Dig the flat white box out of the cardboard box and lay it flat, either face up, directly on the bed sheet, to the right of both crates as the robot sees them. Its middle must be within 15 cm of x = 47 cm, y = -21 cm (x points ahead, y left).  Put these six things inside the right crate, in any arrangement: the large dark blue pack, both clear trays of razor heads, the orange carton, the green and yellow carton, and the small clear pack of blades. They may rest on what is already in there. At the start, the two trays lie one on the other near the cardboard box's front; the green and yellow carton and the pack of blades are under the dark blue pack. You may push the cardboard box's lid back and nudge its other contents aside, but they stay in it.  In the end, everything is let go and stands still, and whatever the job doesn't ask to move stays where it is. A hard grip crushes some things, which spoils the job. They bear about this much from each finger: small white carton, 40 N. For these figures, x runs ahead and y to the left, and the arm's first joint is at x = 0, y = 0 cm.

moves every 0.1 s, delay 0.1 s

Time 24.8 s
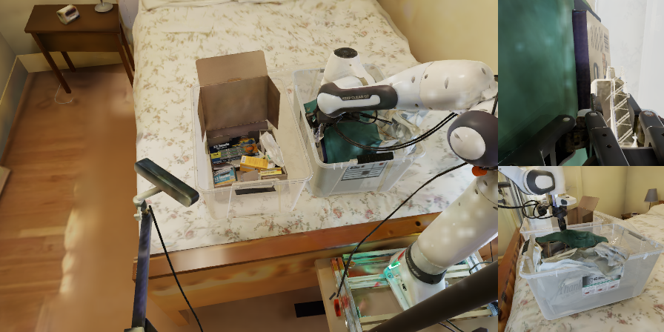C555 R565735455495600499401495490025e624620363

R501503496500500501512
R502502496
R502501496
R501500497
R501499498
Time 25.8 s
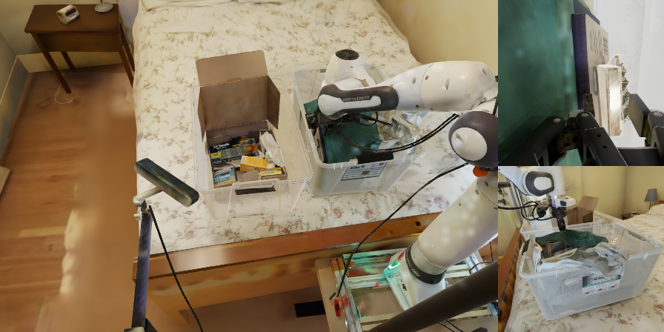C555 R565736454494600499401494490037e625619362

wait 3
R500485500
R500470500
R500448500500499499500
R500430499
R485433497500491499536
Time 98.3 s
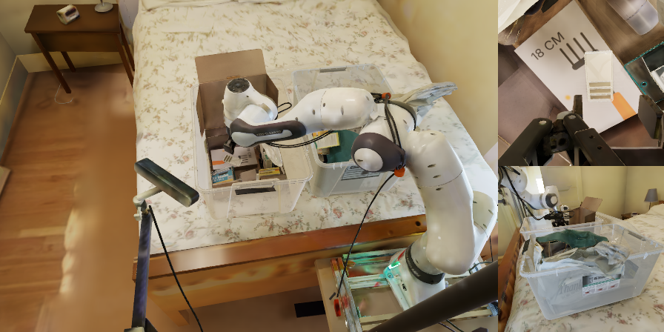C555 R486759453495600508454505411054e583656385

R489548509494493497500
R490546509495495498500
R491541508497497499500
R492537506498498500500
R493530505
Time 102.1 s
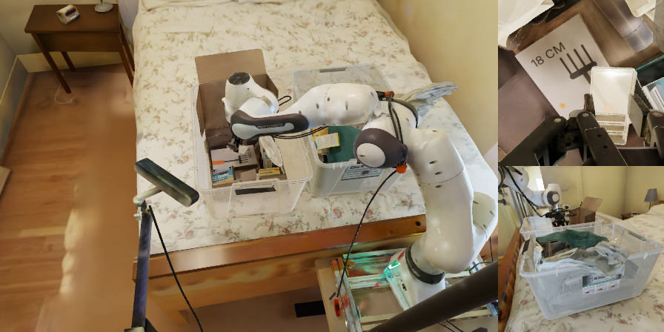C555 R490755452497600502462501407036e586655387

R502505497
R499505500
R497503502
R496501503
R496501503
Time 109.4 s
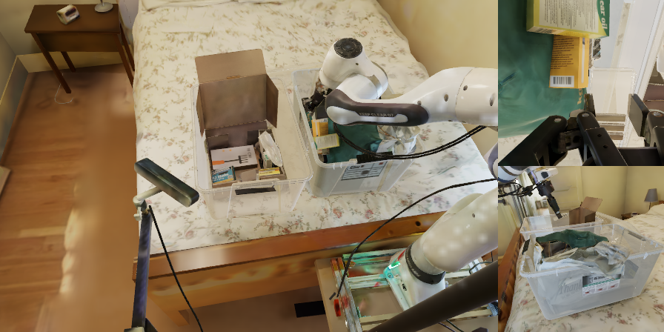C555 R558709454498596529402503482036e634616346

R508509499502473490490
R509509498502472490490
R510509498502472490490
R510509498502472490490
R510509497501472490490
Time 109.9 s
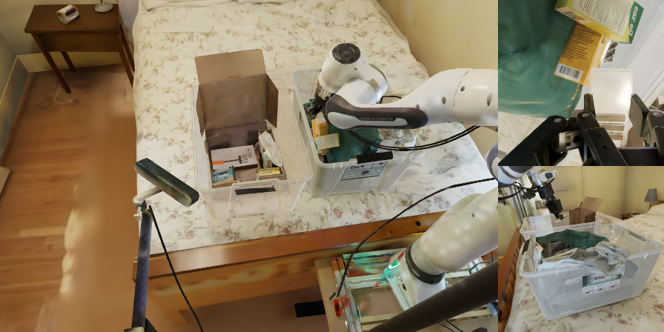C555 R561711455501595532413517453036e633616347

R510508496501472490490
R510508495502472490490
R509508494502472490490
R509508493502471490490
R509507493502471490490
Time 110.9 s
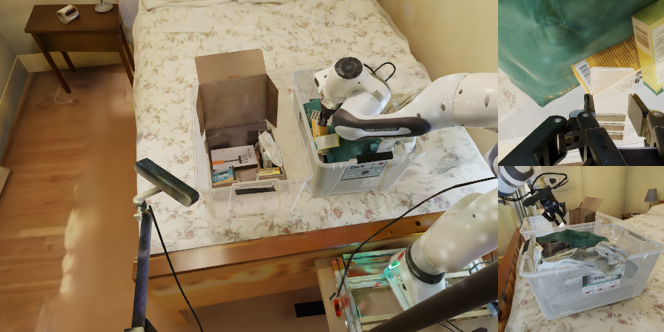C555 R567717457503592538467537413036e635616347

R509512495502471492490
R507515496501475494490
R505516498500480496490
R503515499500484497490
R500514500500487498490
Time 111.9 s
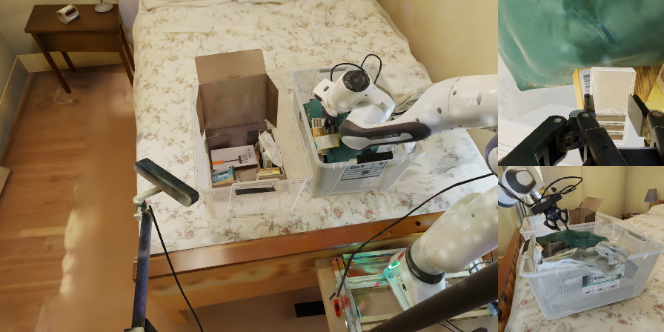C555 R569726459498591541505541409036e634616349

R499509500499494500490
R499506498499496500490
R498504497499497501490
R498502497499497501514
R499502497499497501509
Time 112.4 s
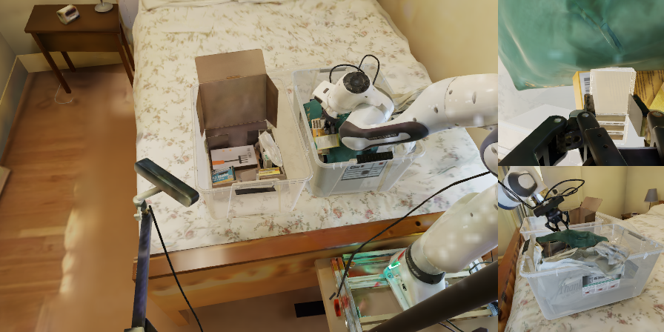C555 R569728460497591541508541409036e633616351

R499502496499498501509
R499502496
R499502496
R499501497
hold
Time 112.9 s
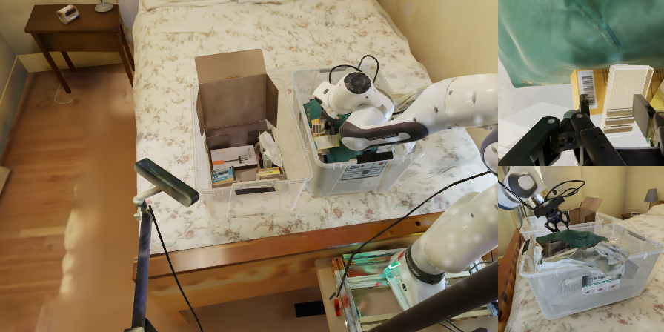C555 R569728459496591540510540409044e634616351

hold
hold
hold
hold
hold
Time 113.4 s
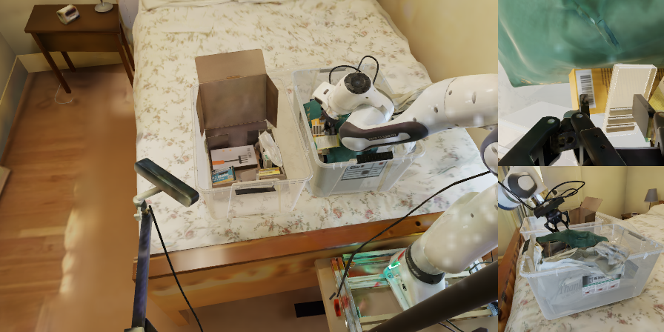C555 R569729459496592540510540409044e634616351

hold
hold
hold
hold
hold
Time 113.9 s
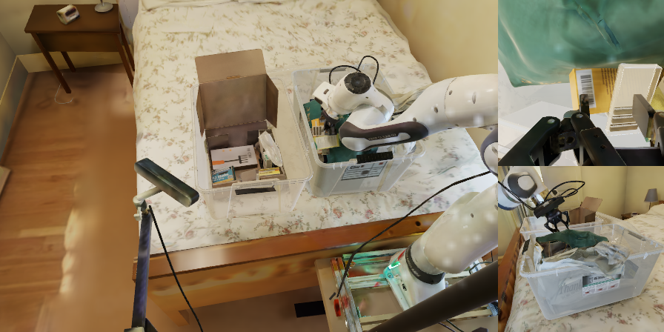C555 R569729459496592540510540409044e634616350

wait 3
R502486494
R502472488
R493455480500500499540
R483444472500499499540
R469454476499499499540
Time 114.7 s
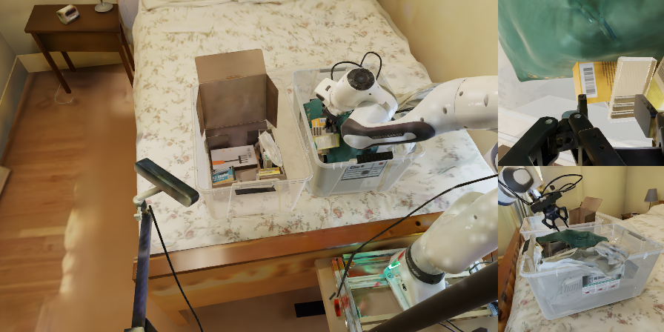C555 R568721457495591541509541409051e637616347

R459468484499499499532
R454484493499500498523
R463496501499501498513
R461500504498502497500
R457501506498502497500
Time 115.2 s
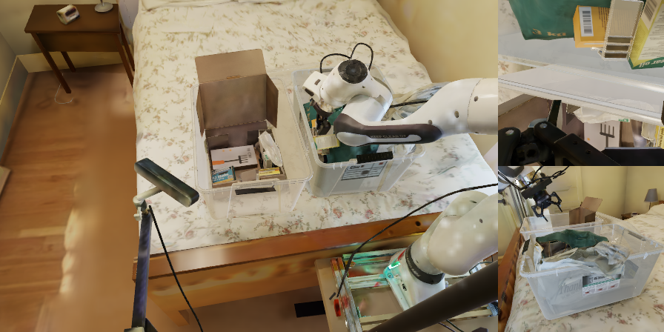C555 R555710449492591541513541410088e639615343

R450499506498502498500
R457500506499502498500
R456500506499503498500
R455501506499503498500
R449499506499502498500
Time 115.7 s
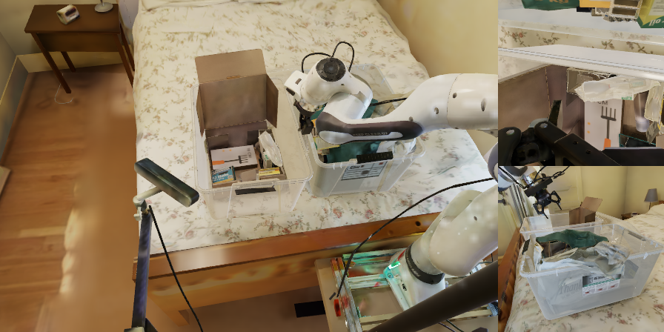C555 R541709449492591540514541410088e631616348

R457500506499502498500
R456504506499502498500
R454507506498503498500
R449509505498503498500
R457508505499503498500
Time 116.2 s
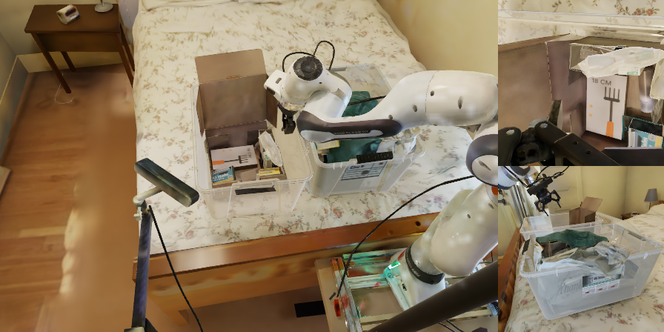C555 R526708448492592539515540410088e623618353

R456514505499502498500
R455518505499502498500
R452521505499502498500
R460519506499503498500
R461524506499503498500
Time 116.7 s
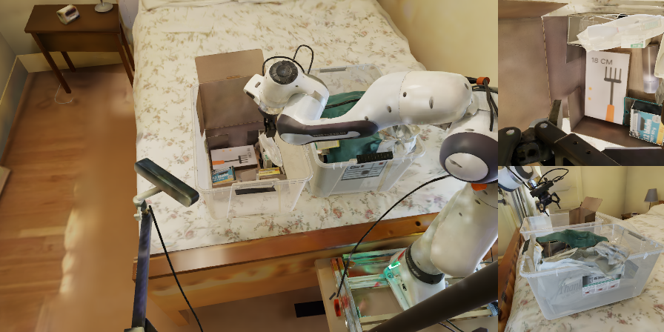C555 R512713447491592538517539410088e612622358

R462528507499503498500
R459533507500502498500
R466528507500502498500
R469533508
R471537510
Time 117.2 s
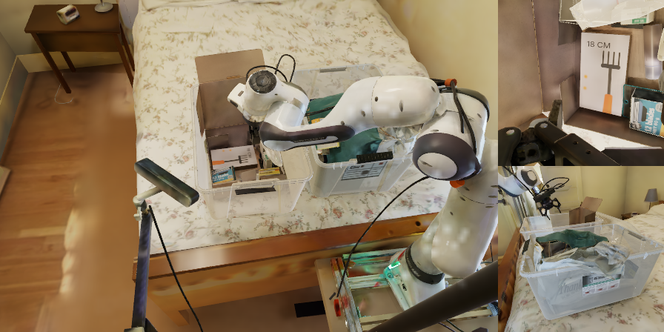C555 R501722447492593537517537409088e603627363

R471543511
R475536511501501500500
R479539513
R484541514
R486542514
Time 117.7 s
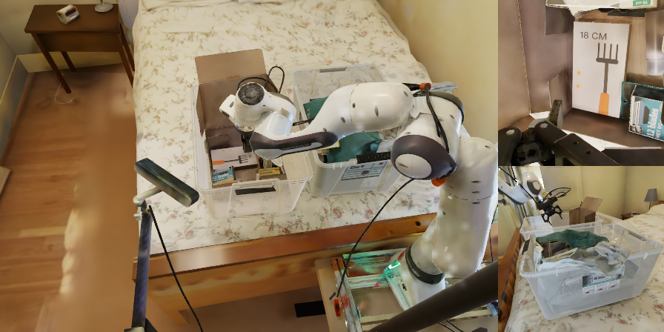C555 R494735447493593535518536408088e595633367

R489535514
R491531514
R492527514502501500500
R492524513
R493522513
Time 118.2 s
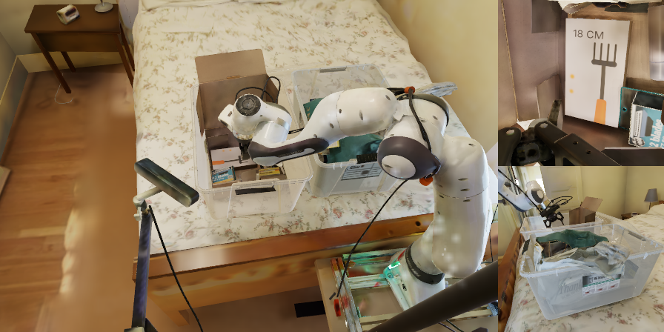C555 R493746448493593535519536408088e591638370

R493520512
R493515512
R493514511
R494513511
R494514511
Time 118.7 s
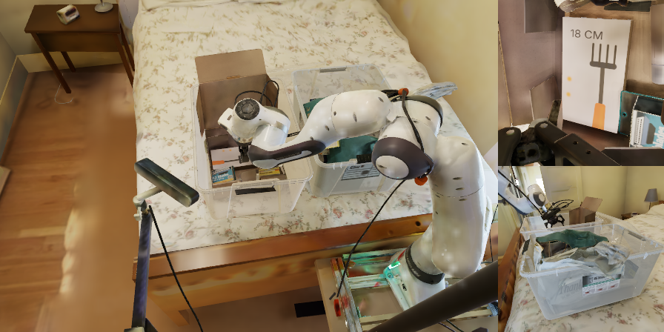C555 R492750449493594535519535408088e589640371

R494516511
R494515511
R494512511
R495509511
R495507510
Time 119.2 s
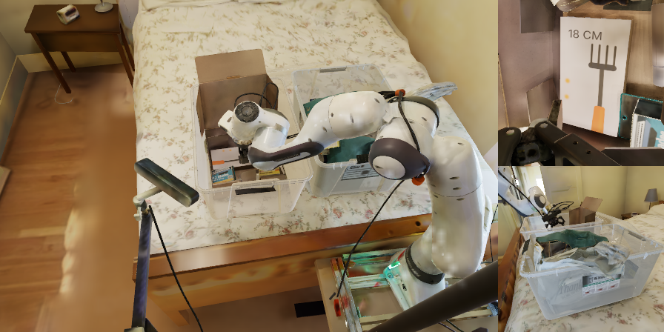C555 R492753449493594535519535408088e588641372

R495506510
R495506510
R495506508
R496506505
R497504502
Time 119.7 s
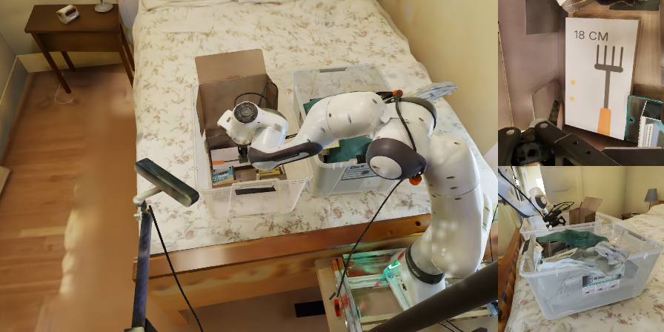C555 R491754452493593537518537409088e587643373

R498501500
R499499499
R500497498
R501498498
R502499498
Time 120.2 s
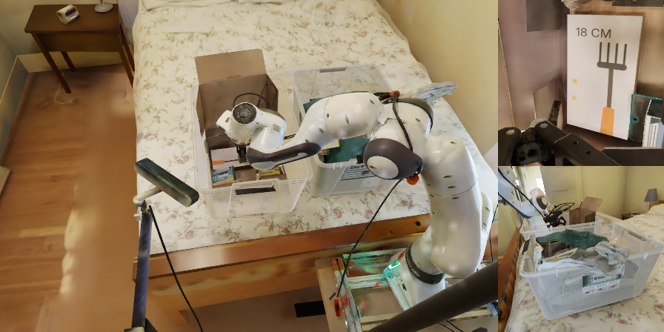C555 R490755452493593537517537409088e586644374

R503499499
R503499499
R503499499
R503499498
R502499498
R507512502499499497500
R512525507498499496500
R516538511496499494500
R517547514496499493500
R514547515496498493500
R509547515496498494500
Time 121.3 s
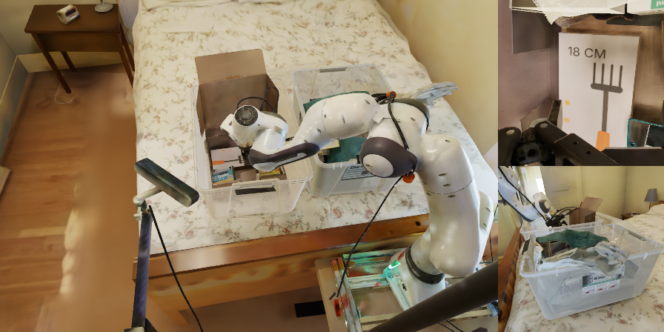C555 R496764455498594534518534408088e585647377

R505547515496498495500
R501538512497498496500
R498536510498498497500
R495535507
R494531506
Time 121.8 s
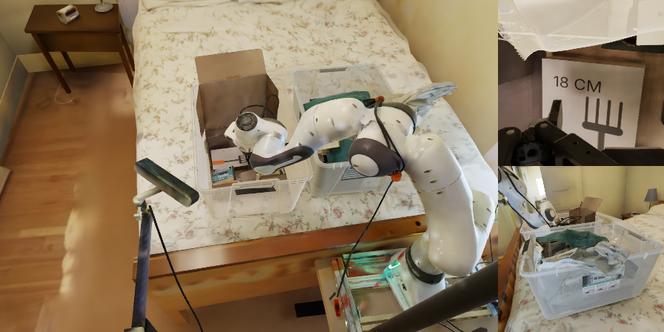C555 R500779458503595531520530407088e582655382

R493528506
R492519506
R493513505
R492508509502496501500
R490505513504494502500
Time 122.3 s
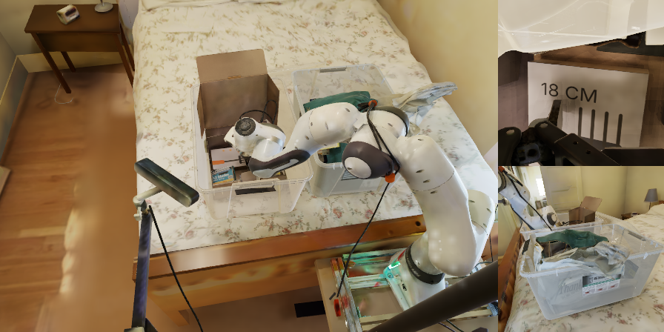C555 R500786458503595530521529406088e580660384

R491502517505492501500
R493499520506491501500
R496496521506491500500
R498494522506492500500
R500492523506492500500
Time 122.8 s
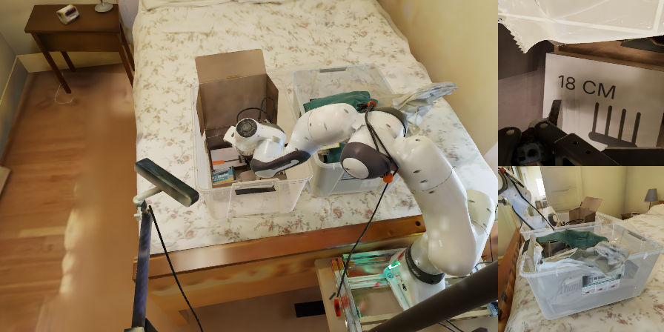C555 R498785463500594535528534410088e580661385

R500490524506492500500
R501489524506492500500
R502487527506492499500
R503486530507492499500
R503484531507492499500
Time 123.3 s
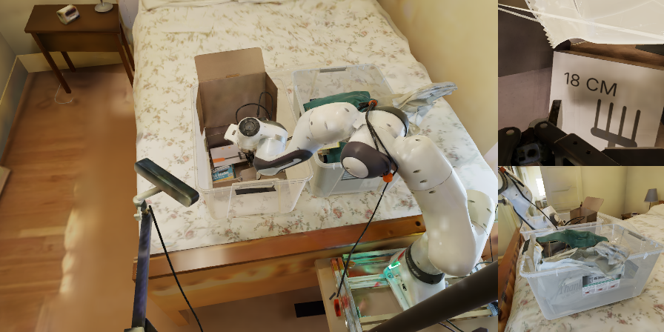C555 R498783468497592540535538414088e580661385

R503484531507492499500
R503484531507493499500
R501484529507493499500
R501484529507492499500
R500484529507492499500
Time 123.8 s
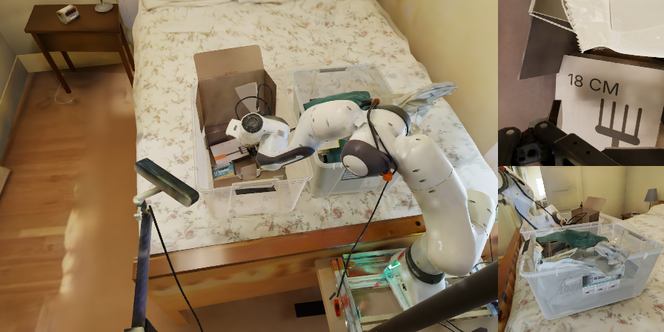C555 R498779475494589545541543420088e581661386

R501484531507492500500
R502486529506494500500
R503488526505496500500
R503491522504497500500
R502492519504497500500
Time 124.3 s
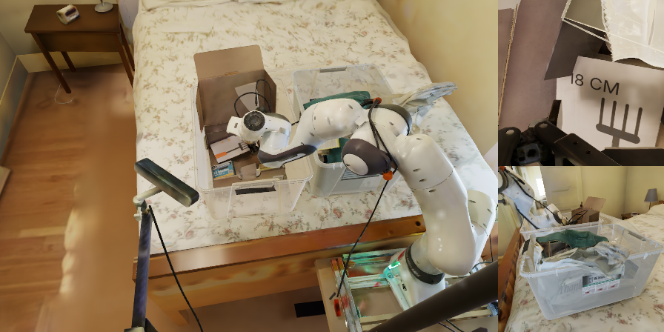C555 R498777479492588548545546423088e582661387

R501494517504497500500
R501494516503498500500
R501494516503498500500
R501494516503498500500
R501495514503498500500
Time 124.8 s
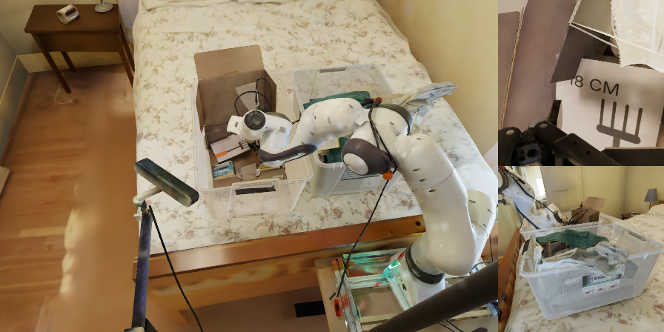C555 R498776480492587549546547424088e582661387

R500498509
R499501504
R497503499
R497503498
R497502498
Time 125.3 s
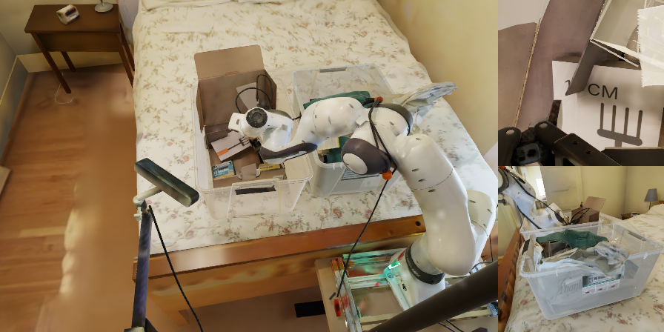C555 R499774484491586551547548426088e582662388

R497501497
R498500497
R498500497
R498499497
R498500497
R499500497
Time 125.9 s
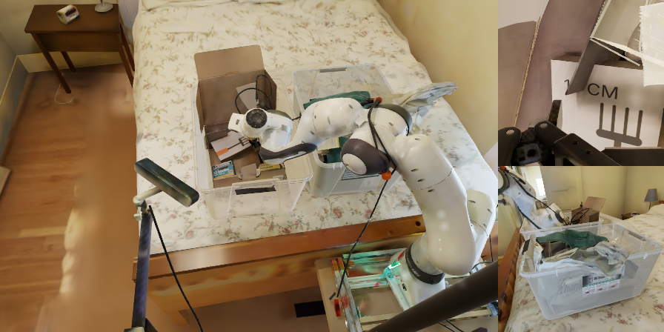C555 R498775484491586551547548426088e582662388

R499500497
R500501497
R500501498
R500501498
R501501498
R501501498
R501501498
R501501498
hold
R502500499
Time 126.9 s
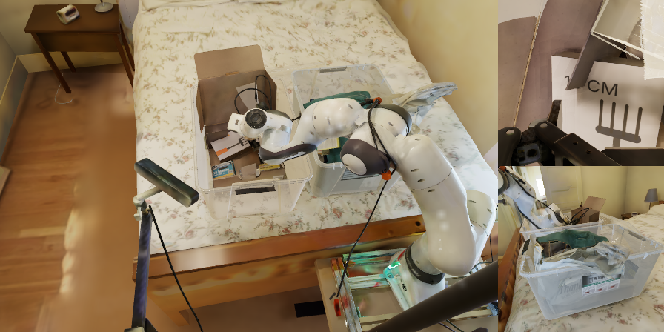C555 R498775484491586551547548426088e582662387

R502500500
R503490493
R504480487
R500464473495504500460
R497450459491507499460
R495443444486511498460
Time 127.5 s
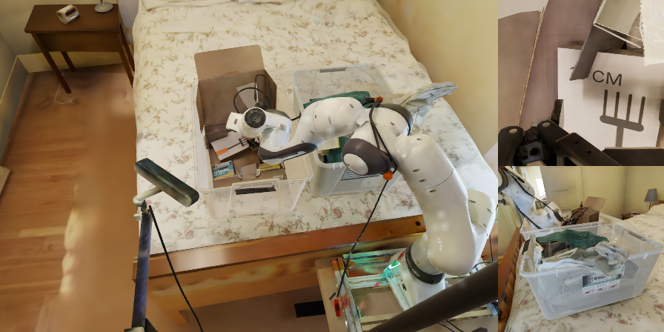C555 R496771481490586550545548425081e582660386

R494442434483513498460
R496458434483512498460
R499474437484510498460
R500488442485509498460
R504497456489507498465
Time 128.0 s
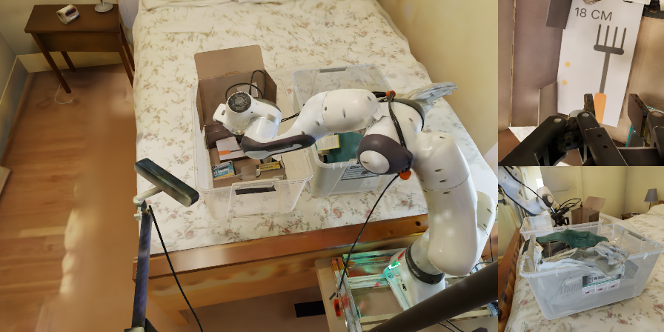C555 R489754461496594535534534412031e585649380

R503501457489507498474
R502502455489508498484
R499502449488509499494
R500500457490507499500
R500506458491506498500
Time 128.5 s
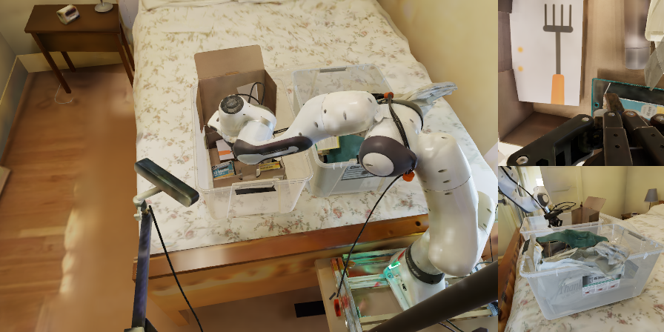C555 R486756446499597524525523406000e584648378

R502512458491506498500
R503513464492505498500
R504520472494503499500
R505526479496502499500
R506528485497501499500
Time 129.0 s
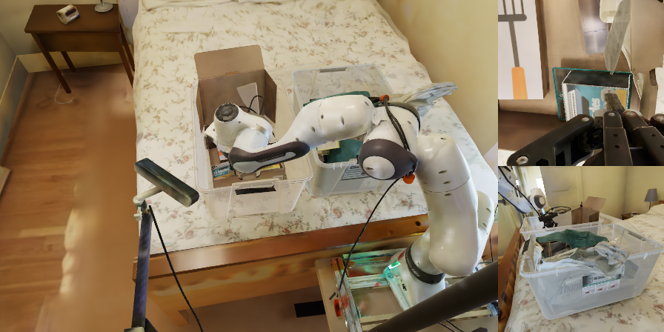C555 R485760434501599517519516403000e583649376

R504527488
R502518491
R502509494
R502502490
R503498486
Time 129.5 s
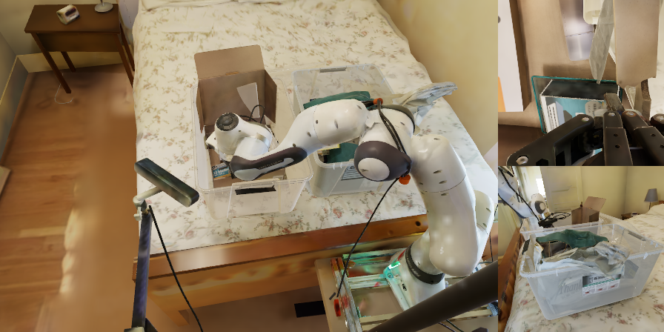C555 R485769432502599515519514403000e581651377

R504498481
R506497478
R508496482
R509495483
R510495482
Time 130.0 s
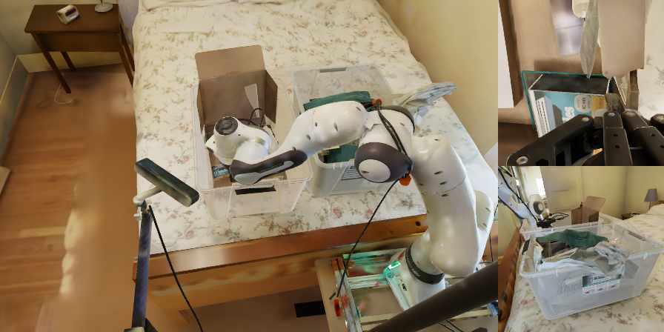C555 R485769428501599515518514403000e581651376

R510495479
R510496479
R510496477
R510497475
R510498474
